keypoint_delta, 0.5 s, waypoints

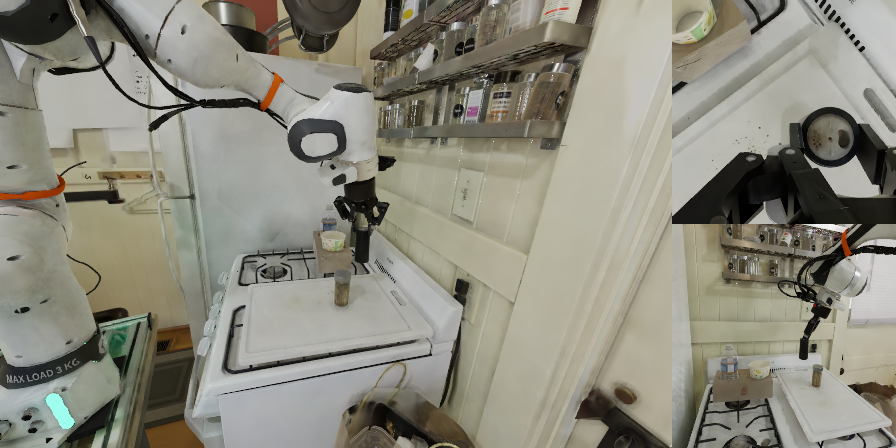R 82 228 647, 16 92 36, 92 0 -40, 38. Camera 470, 1 32 95, 100 -5 0

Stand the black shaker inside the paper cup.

R479474565521500483453501518
